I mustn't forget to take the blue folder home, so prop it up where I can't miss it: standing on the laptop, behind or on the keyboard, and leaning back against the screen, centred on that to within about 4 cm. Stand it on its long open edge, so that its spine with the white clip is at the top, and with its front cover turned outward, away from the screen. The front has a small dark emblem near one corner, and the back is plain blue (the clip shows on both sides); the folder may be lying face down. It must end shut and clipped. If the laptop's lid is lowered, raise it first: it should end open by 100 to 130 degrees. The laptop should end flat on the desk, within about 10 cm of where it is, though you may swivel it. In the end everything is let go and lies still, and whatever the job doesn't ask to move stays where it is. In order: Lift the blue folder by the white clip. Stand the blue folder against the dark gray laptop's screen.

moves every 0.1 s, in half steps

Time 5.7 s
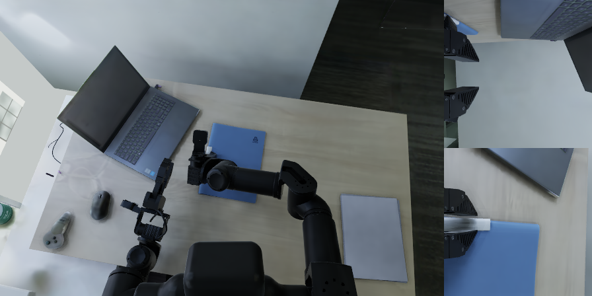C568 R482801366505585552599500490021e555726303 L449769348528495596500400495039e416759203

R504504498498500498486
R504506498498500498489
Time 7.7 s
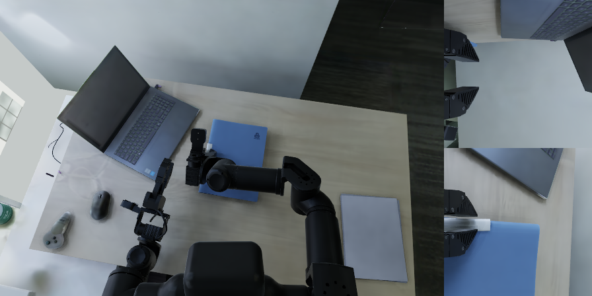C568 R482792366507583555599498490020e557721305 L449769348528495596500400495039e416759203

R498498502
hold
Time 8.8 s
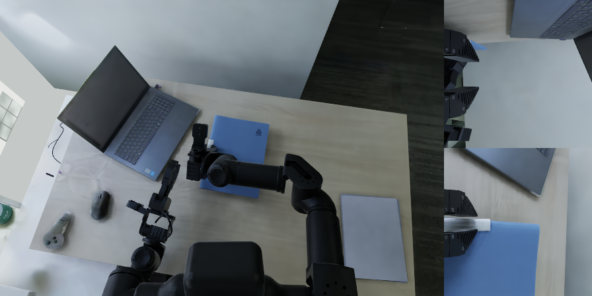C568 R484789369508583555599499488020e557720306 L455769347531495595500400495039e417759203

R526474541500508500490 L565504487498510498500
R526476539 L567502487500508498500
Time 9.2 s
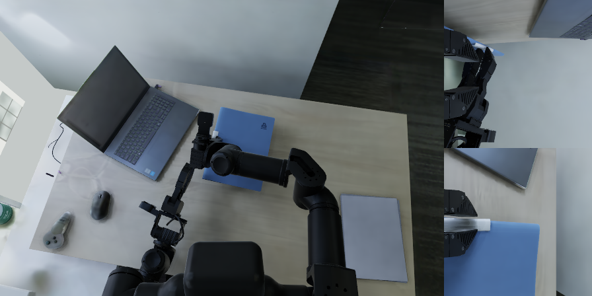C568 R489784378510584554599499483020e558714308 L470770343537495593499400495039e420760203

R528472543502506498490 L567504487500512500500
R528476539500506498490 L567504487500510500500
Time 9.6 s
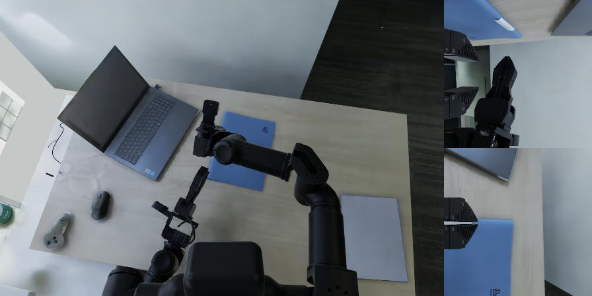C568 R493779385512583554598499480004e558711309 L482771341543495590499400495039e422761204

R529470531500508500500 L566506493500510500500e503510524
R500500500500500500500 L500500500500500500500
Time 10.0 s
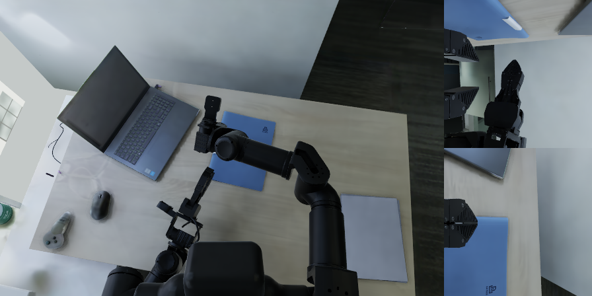C568 R495777387513583554597499478000e558709309 L488771340546495589499400495039e421762206

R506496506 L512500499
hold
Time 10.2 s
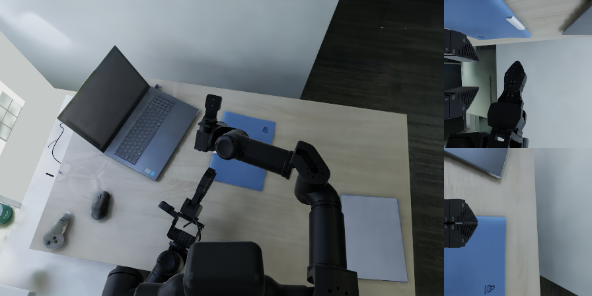C568 R496776388514583554597499477000e558709309 L489771340546495589498400495039e422762207

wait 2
R498516492498498500514 L504504502500500504500
R493532486496498500510 L506506500500500508500
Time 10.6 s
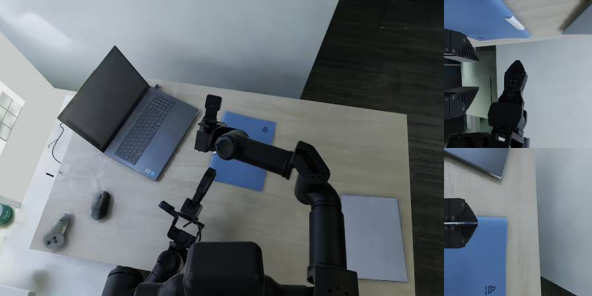C568 R495777388513583554597499478002e558709309 L489771340546495589500400495039e422762207

R491550478496496500524 L508506498500502508500
R485556475496494500518 L508506498500502510500e483500513
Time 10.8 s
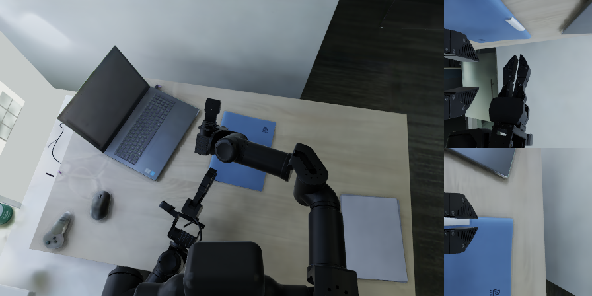C568 R494783385512584553598499479018e558712309 L490772339546497588504400495039e421762207

R485560473494494500526 L510506498501502512500e481500515
R485558475496496502518 L512504497503504512500
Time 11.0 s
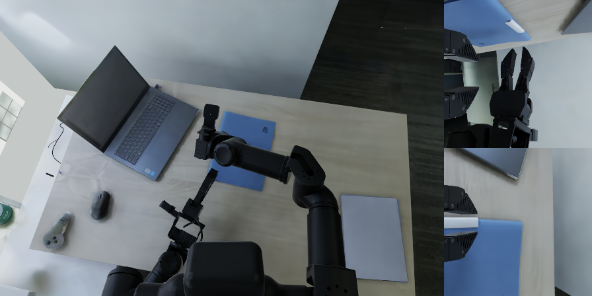C568 R493788383510585552598499481032e557714308 L491773339547499588508400494039e419762208

R493556484498498500515 L512504497502504510500
R497556488498498500508 L510506498500502510500
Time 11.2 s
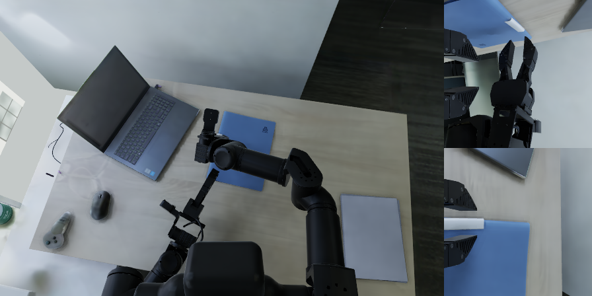C568 R492794382510585551598500482040e556716307 L492773339548500588512401493039e419762209

R500548494 L510508496501502512500
R502542496 L510506498501502512500
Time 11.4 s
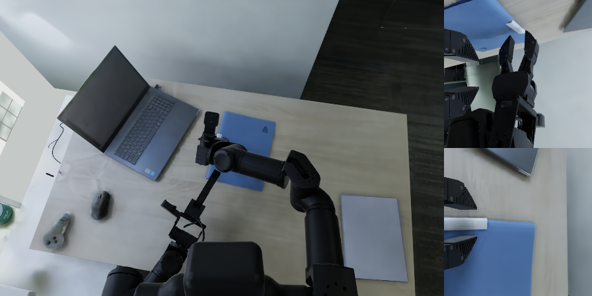C568 R492798381509585551598500482042e556718306 L493774338549502587516402493039e419762209

R500532498498500498496 L508504498502502510500
R500524498 L510502498502502510500
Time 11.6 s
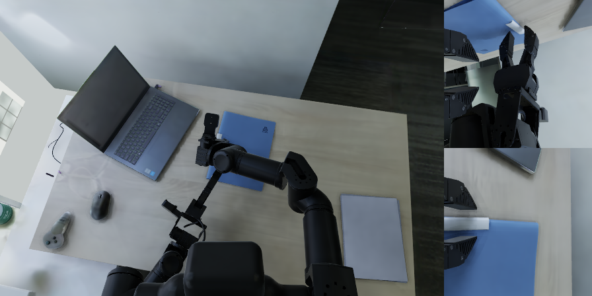C568 R492801381510586551598499482041e554719306 L493774338549503587520402492039e418762209

R500514498500500500478 L510506498501502512500
R500508496500500500480 L510506498501502512500
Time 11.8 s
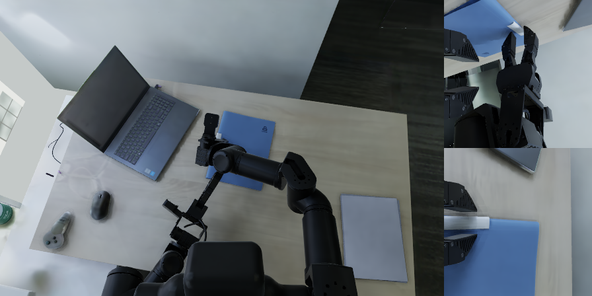C568 R492801382510585551598500482031e554720306 L494776338550505587524403492039e418762210

R500508494500500500472 L510504498502502510500
R502508494498500500480 L510504498502502510500
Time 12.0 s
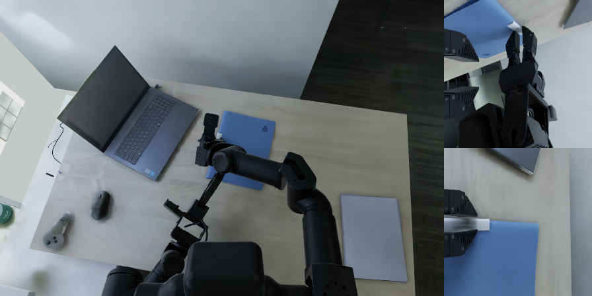C568 R491801382510585552598500482020e554720306 L495776338550506586528404491039e418762210

R504506494498500500481 L510508498501502512500
R504504494498500500482 L510510500501504512500
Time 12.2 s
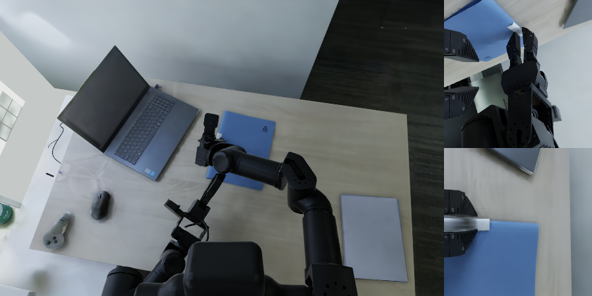C568 R491801382509585552598500482020e554720306 L496776338550508586531405491039e418763210

R504494494500500504482 L514510503501504514500
R504482496500500510490 L514512507501502516500
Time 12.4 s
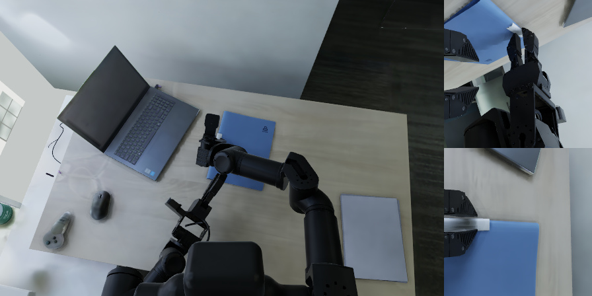C568 R492800381508585552598502482020e557719306 L498778338551511586537408490039e418763212

R506468506503500518490 L518512507503502514500
R507458512505500522490 L518512507503504514500
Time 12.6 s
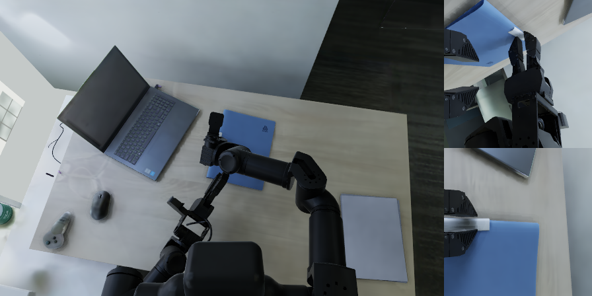C568 R492796382502585553598509482020e562719306 L499779339551513585542410489039e418764213

R509448518507500526490 L518514509501504514500
R509442520507500528490e565506487 L516512509501502516500
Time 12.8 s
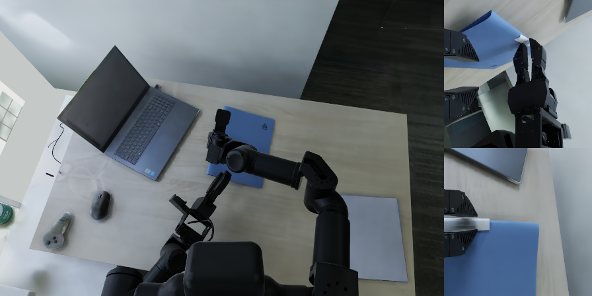C568 R493791384493583555597519483020e568719305 L501780340551515585547412488039e418764215

R513440525507502530490e565508483 L518514509501502516500
R513442525507500532490 L520512509503504514500
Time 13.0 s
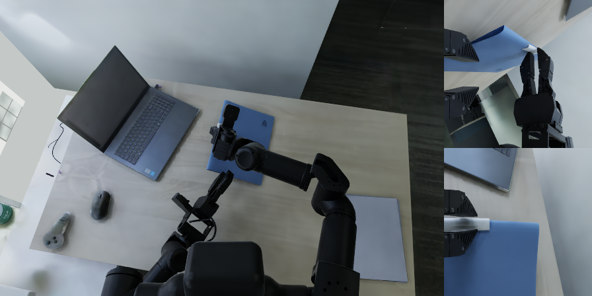C568 R493786386486581557595527483020e573719304 L502781340551517584550415487039e419765217

R517442525507500532490 L518512509503504514500
R521444525507502532490 L518514509501502514500
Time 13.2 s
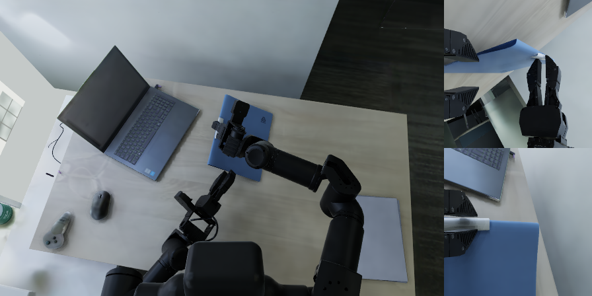C568 R494780389477577559591539485020e579719302 L504783341551519584555418486039e419765218

R523448523507502532490 L518512509501502514500
R523456517505500528490 L518510509501502514500e499504524
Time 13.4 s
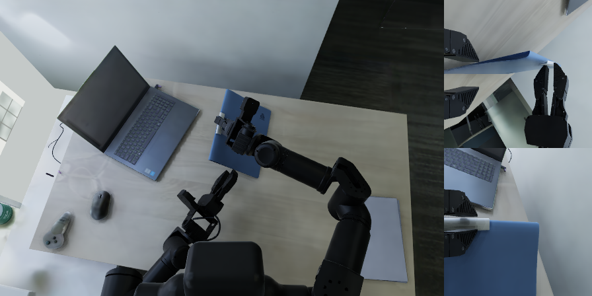C568 R496774391468572561585550486020e585719300 L506784342550522584559421485039e420766220

R519472511503502518490 L512506507500502510500e495502520
R516478507505502514490e523510483 L510506504502502508500
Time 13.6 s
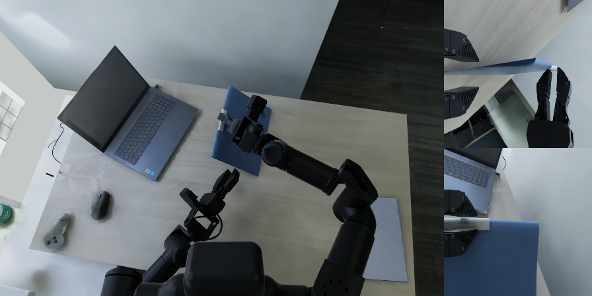C568 R498770393462568563581557487020e589719298 L508785343550523583562423484039e420766223

R512478505505500516490 L508510504502502508500
R516482507503500514490 L510510504500502508500
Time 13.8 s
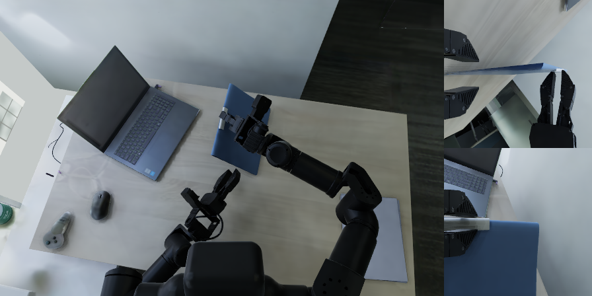C568 R500767394458565564577562488020e591720297 L508786343550525583564425483039e420766224

R512486505502500510490 L508506506500502506500
R506492502 L506502504
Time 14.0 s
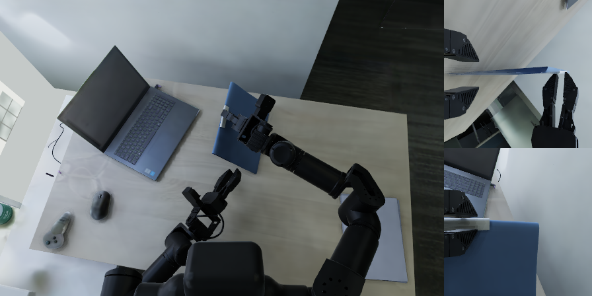C568 R500766395456563565576564488020e593720296 L509786344550525583565426483039e420767225

R506494500500500506490 L504504502500500504500
R506490502500500508490 L506504502500500506500
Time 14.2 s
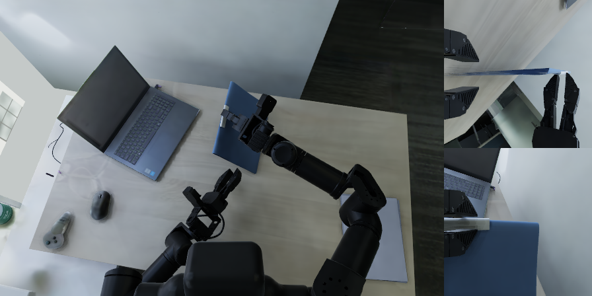C568 R500765394455562565574566489020e593720295 L509787344550526583566427483039e420767225

R512490503500500508490 L506504502
R508488502502500508490 L506504504500500504500
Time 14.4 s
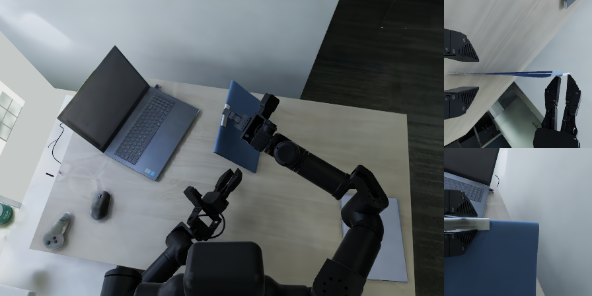C568 R501764395453560565572568489020e595720295 L510787344549526583567428483039e421767225

R508492502502500506490 L506504502e495500514
R504498500 L504500502e493500512
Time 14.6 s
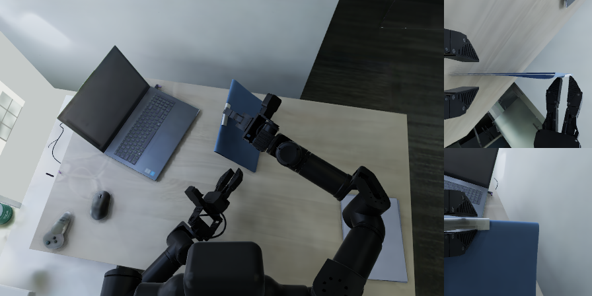C568 R502763395452558565571570490020e596720294 L510787344549527583568429483039e421767226

hold
hold
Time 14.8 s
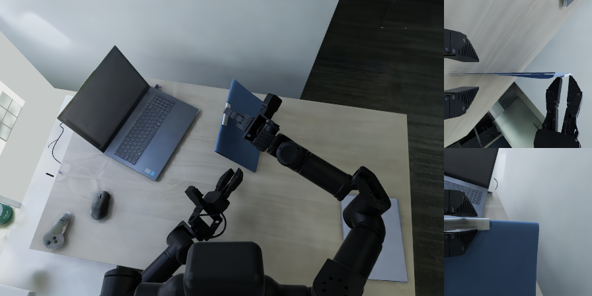C568 R502763395452558565571570490020e596720294 L511787344549527583568429483039e420767227

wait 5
L507506512500500500492
L515510523500500500492
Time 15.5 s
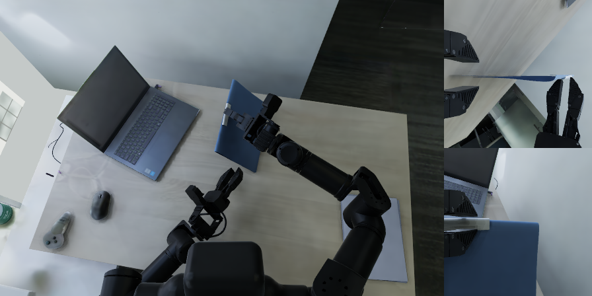C568 R502763395452558565571570490020e596720294 L511788346549527583569429483035e421767228

L526508533502500498487
L532510539502498498491
